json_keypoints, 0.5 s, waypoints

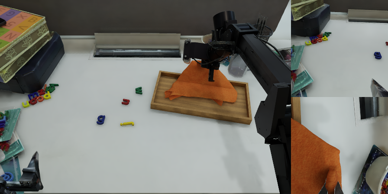R 634 -213 78, 57 15 -81, 82 -13 55, 9. L 242 292 125, 98 -3 -21, -3 -100 3, 88. Camera -32 0 619, 68 -1 -73, -1 -100 0
{"right": {"points": [566.4, -231.6, 174.7, 622.6, -211.2, 69.7, 646.3, -215.0, 85.6]}, "left": {"points": [124.8, 295.5, 150.3, 240.7, 237.8, 127.1, 243.6, 345.5, 123.5]}}

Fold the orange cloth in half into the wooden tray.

{"right": {"points": [550.8, -228.1, 181.5, 610.7, -208.9, 78.8, 627.1, -211.7, 89.8]}, "left": {"points": [124.8, 295.5, 150.3, 240.7, 237.8, 127.2, 243.6, 345.5, 123.6]}}
